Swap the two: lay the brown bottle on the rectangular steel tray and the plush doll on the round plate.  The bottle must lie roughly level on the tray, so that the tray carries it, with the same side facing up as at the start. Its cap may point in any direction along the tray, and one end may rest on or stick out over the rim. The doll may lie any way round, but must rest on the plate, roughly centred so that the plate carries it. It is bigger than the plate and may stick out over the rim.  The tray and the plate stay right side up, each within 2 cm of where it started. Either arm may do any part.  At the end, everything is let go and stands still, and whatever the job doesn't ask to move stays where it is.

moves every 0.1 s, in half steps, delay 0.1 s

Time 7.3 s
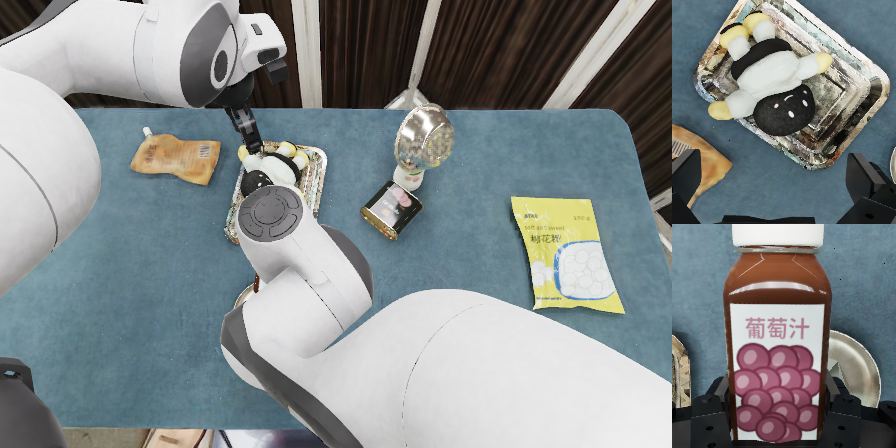C568 R488685294499600501492501400045e546552220 L466657355500600500550500413085e443560242

R692478528496494497490 L572650609498416501500
R683480528497494499490 L547652584498430501500
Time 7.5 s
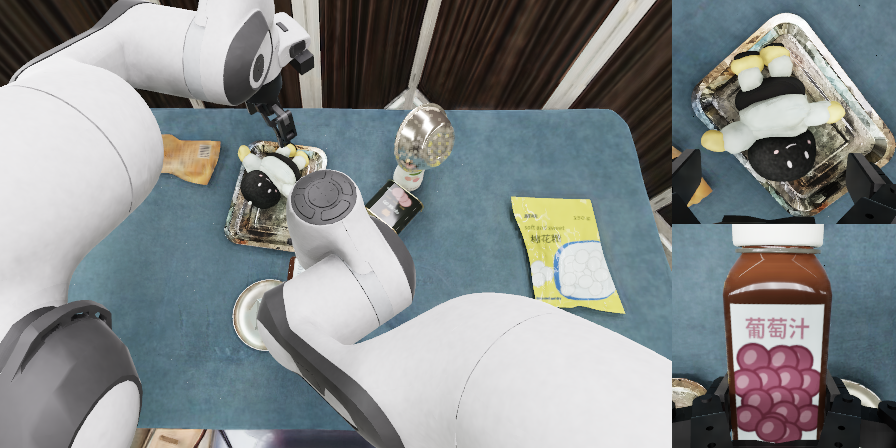C568 R502684298500600501492501400045e549550217 L474666362500600500568500427085e448568250

R659478526 L523622560500450500500
R638476521 L508592544500464500500
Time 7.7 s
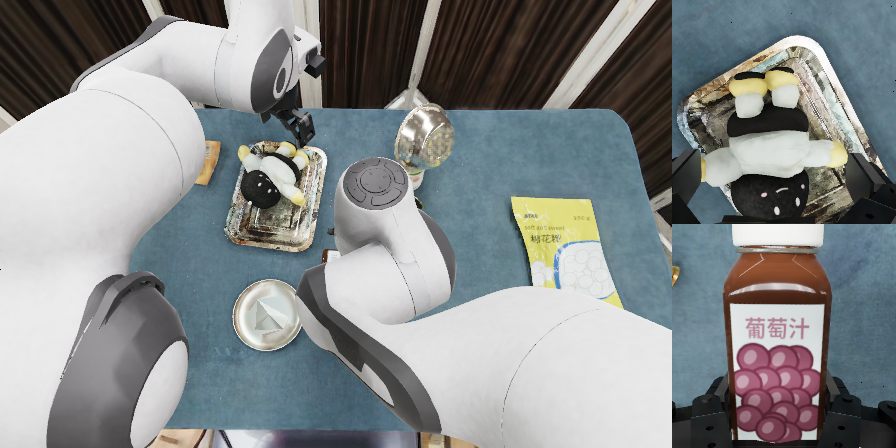C568 R516684302501600500492501400045e552549216 L478678367500600500579500439085e451575257

R601476511 L502550533500478500500
R572476502 L501520527500486500500
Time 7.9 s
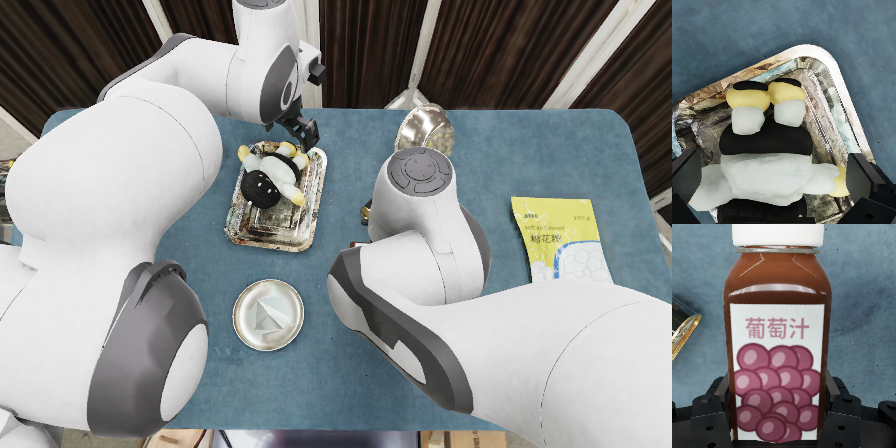C568 R527684305501600501492501400045e554549216 L478685368500600499583500445085e452579260

R536478492 L503504523502490499500
R513478486 L506500520502492499500
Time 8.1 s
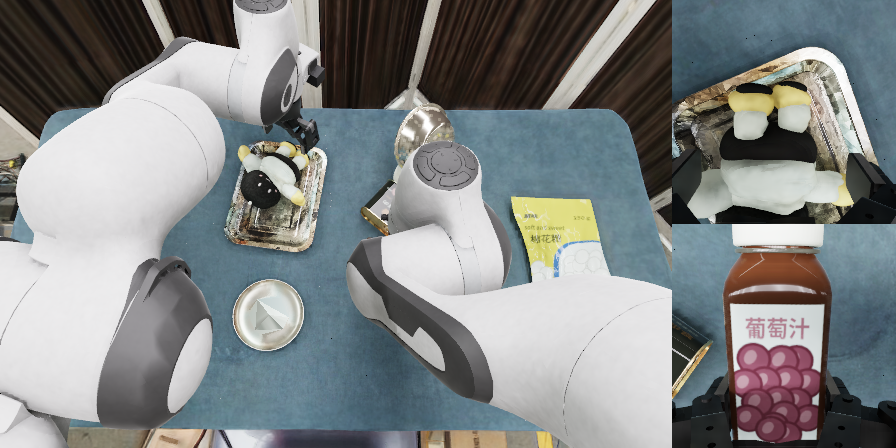C568 R533683307501600501492501400045e555549216 L478687369500600499585500447085e452581260

R502480483 L504502516500494500500
R499480482 L505506513500494500500
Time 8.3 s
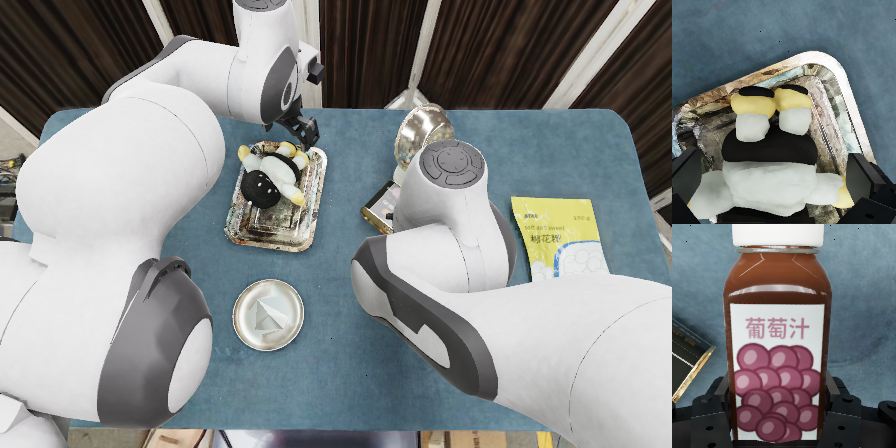C568 R534683307501600501493501400045e555549216 L478686370500600500585500447085e452581261

R502482483 L504506512
R501486486 L502508508
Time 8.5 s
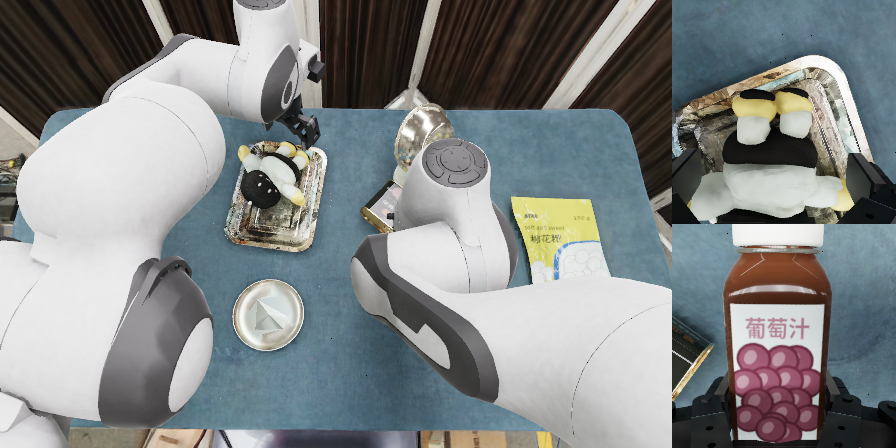C568 R534682306500600500494500400045e555549215 L478686370500600500586500448085e452581261

R501492490 L500508504
R502498495 L498504501
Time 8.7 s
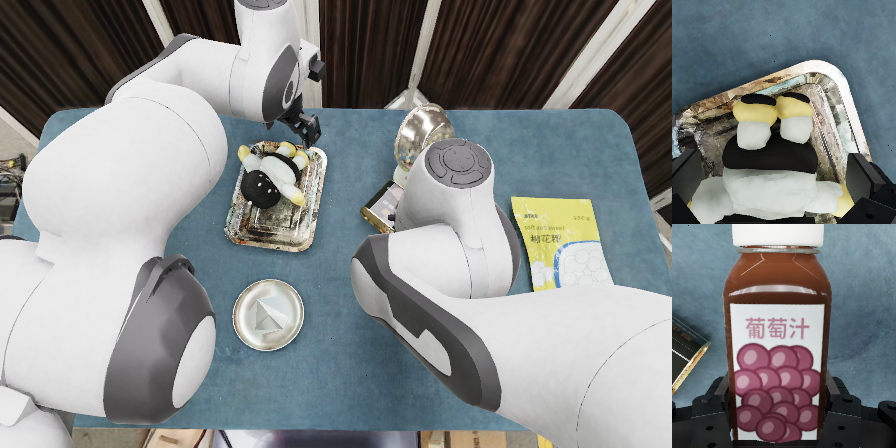C568 R534681305500600500494500400045e555548213 L479686371500600501586500449085e453582261

hold
R502504504 L498496496
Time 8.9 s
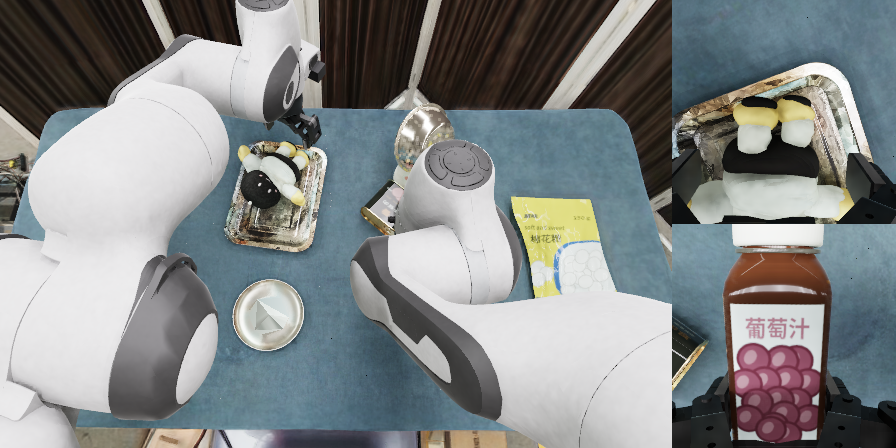C568 R534680304500600500495500400045e554548212 L478687372500600500586500449085e453583262

R502504504 L500494496
R500504504 L500496496
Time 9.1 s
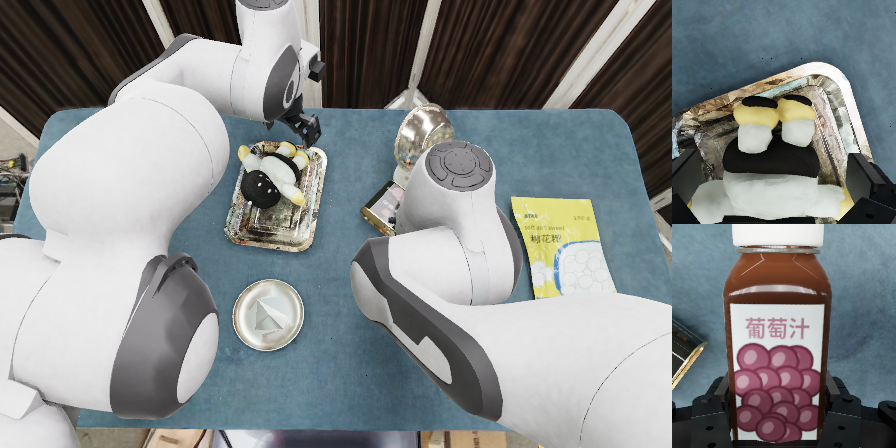C568 R534680304500600500495500400045e555548212 L478687372500600500586500449085e453583262

R498504505 L500498496
R497504504 L500498496
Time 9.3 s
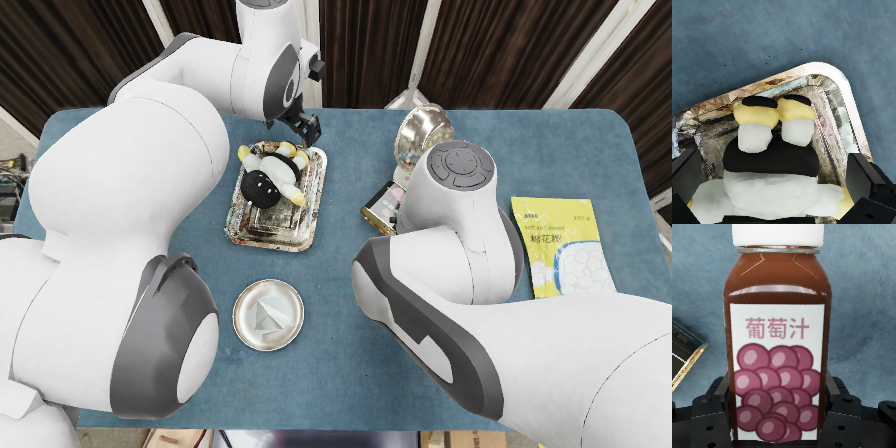C568 R534680304500600500495500400045e555548212 L478687372500600500586500449085e453583262

R496504505 L498498496
R497504504
R498504505
R498504505
R498504505
R498502505
R499500507
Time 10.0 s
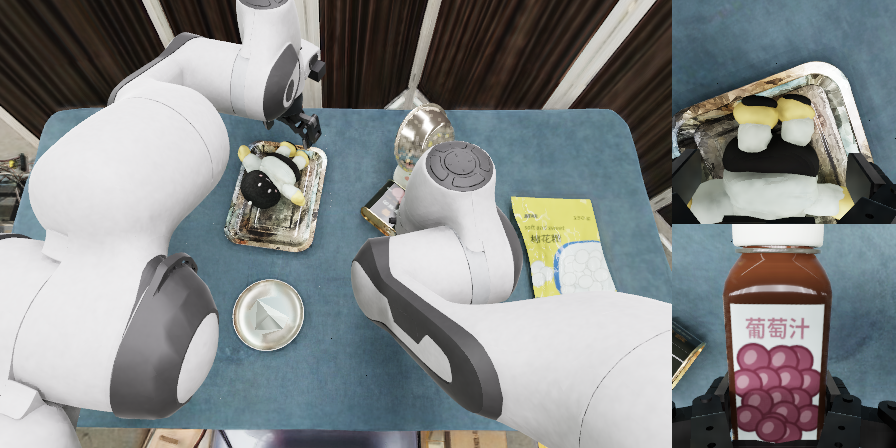C568 R534681304500600500495500400045e555548212 L478687372500600500586500449085e453583262

R498500505
R500500504
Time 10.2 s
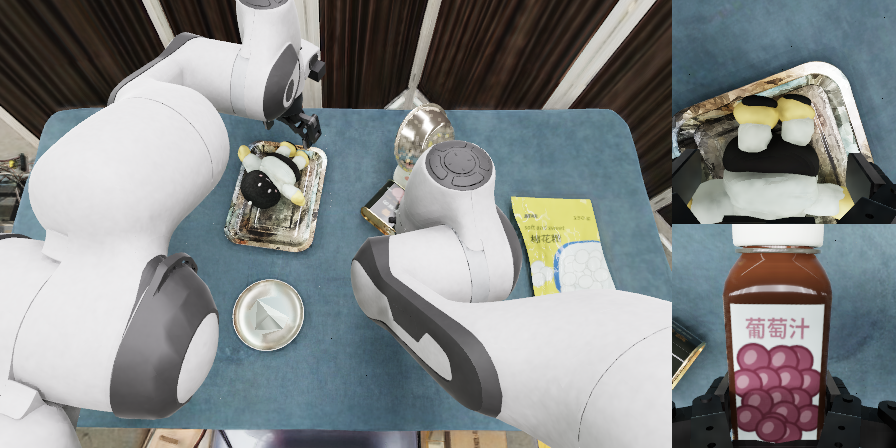C568 R534681304500600500495500400045e555548212 L478687372500600500586500449085e453583262

hold
hold
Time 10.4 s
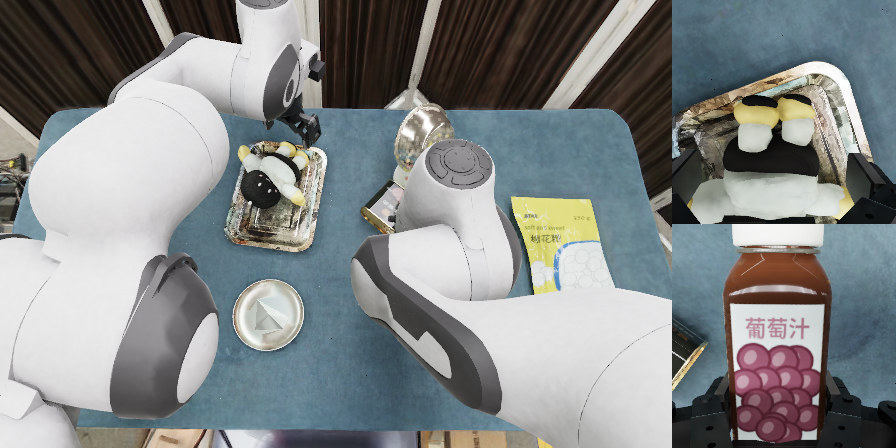C568 R534681305500600500495500400045e555548213 L478687372500600500586500449085e453583262

hold
hold
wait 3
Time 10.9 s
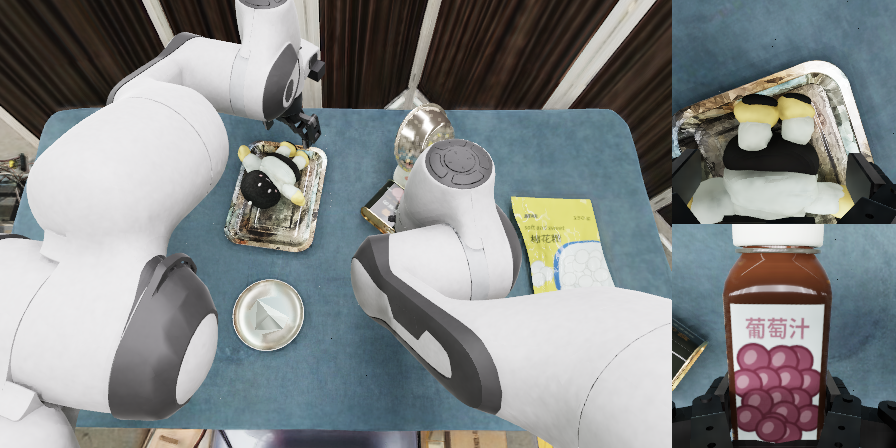C568 R534681305500600500495500400045e555548213 L478687371500600500586500450085e453583262

hold
hold
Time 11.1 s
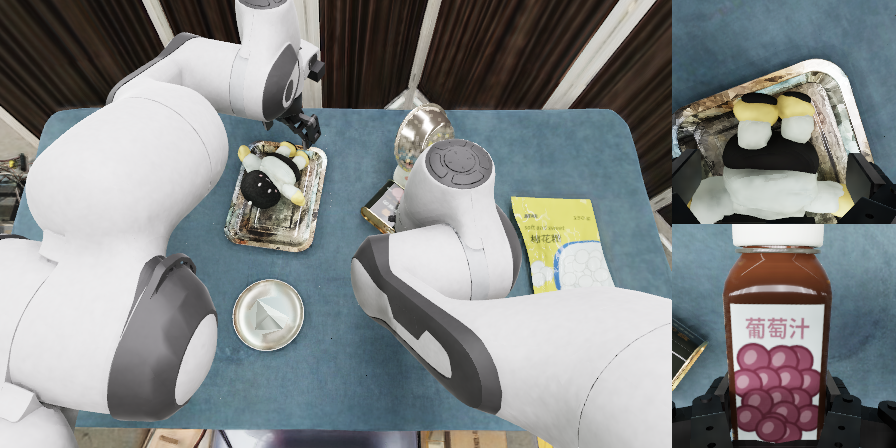C568 R534681305500600500495500400045e555548213 L478687371500600500586500450085e453582262

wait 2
L500520504
L500538509
L499564512
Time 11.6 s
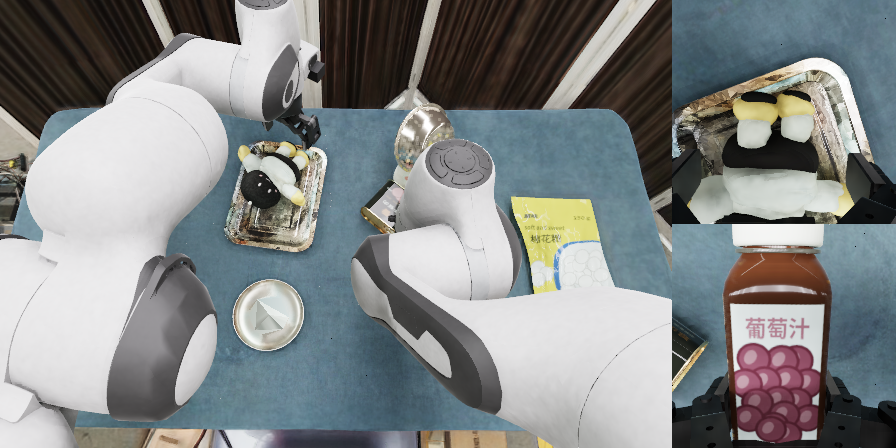C568 R534681305500600500495500400045e555548213 L478687371500600499586500450085e453582262

L500588516
L501602520
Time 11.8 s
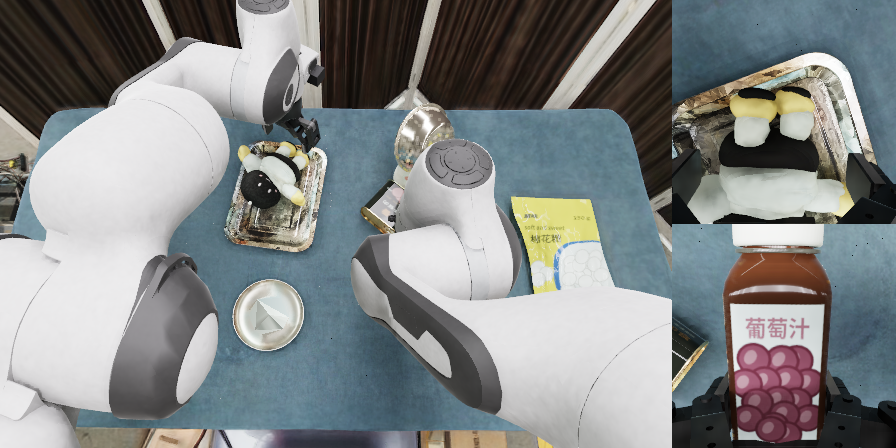C568 R534681305500600500495500400045e555548213 L478690370499600498586500450085e453583262

L502608521
L504594520
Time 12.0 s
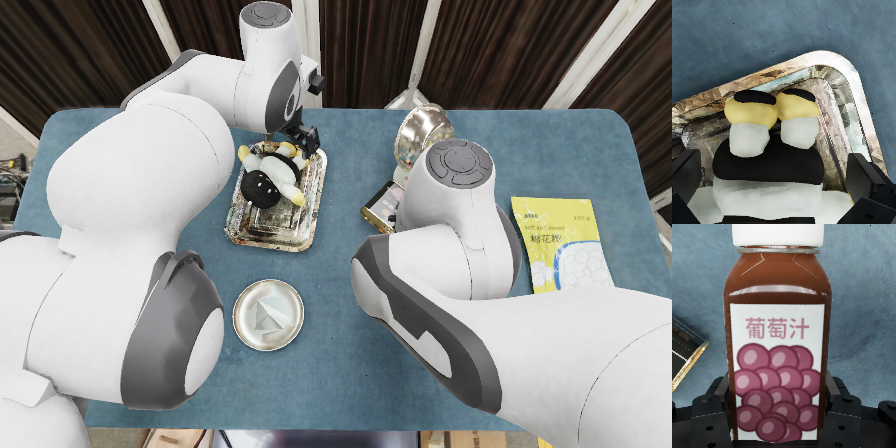C568 R534681305500600500495500400045e555548213 L477696370499600498586500450085e453586264

L505576522
L506552524
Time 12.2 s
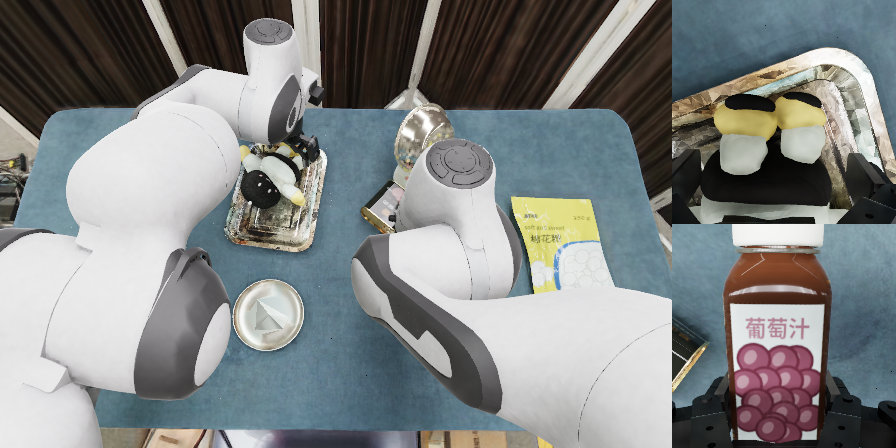C568 R534681305500600500495500400045e555548213 L477703369499600498586500450085e454589265

L507536526
L508524527
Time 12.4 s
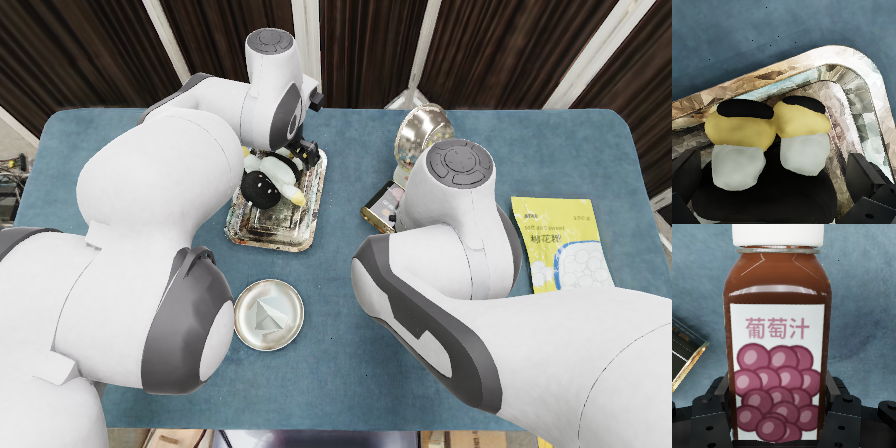C568 R534681305500600500495500400045e555548213 L477706369499600498586500450085e454591266

L508518527
L508516527
